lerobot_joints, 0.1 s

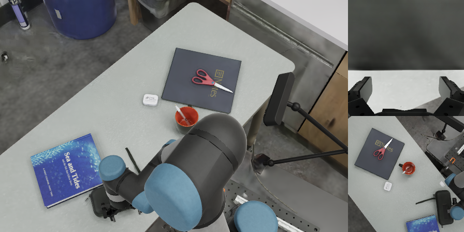R joints -187 -71 137 -147 -83 34, 371 120 42, -15 14 -98, -67 -75 0, 80. Camera 51 342 1304, 26 -43 -86, -85 -52 0
{"j1.pos": -186.9, "j2.pos": -70.7, "j3.pos": 137.3, "j4.pos": -147.0, "j5.pos": -83.1, "j6.pos": 34.3, "grip.pos": 94}

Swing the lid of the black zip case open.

{"j1.pos": -186.8, "j2.pos": -69.6, "j3.pos": 137.4, "j4.pos": -147.9, "j5.pos": -83.3, "j6.pos": 34.4, "grip.pos": 95}
